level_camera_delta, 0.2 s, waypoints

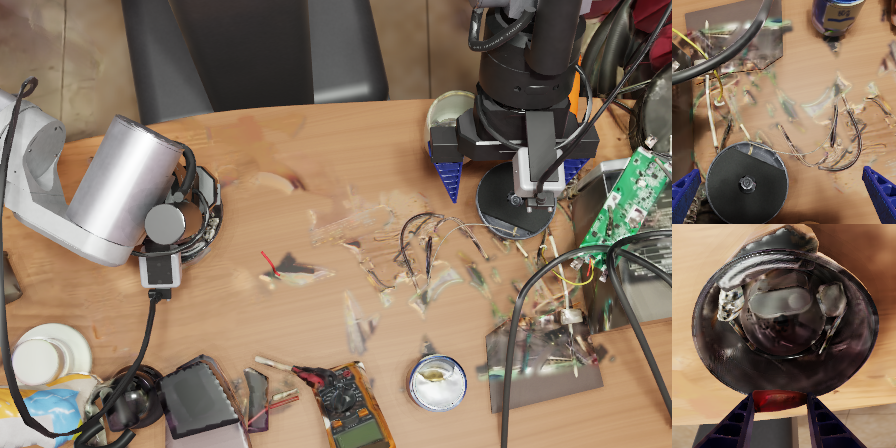R -194 977 254, 0 98 20, -100 0 -2, 34. L 182 883 223, 2 85 -53, -100 1 -3, 103. Camera 1047, 0 98 21, 100 0 0

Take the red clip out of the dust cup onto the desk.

R486499496498510501496
